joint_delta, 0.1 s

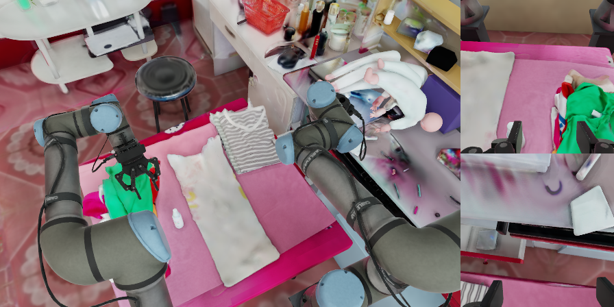R joints -92 -81 -113 -70 70 77, 428 -548 494, 6 -38 -92, -98 -17 0, 88. L joints -97 -128 -56 -129 81 171, 518 65 460, -71 -6 -71, -8 100 0, 55. Camera -106 75 1469, 52 -25 -81, -44 -90 0

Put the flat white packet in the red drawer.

R397527502498571349500 L500500500500500500499
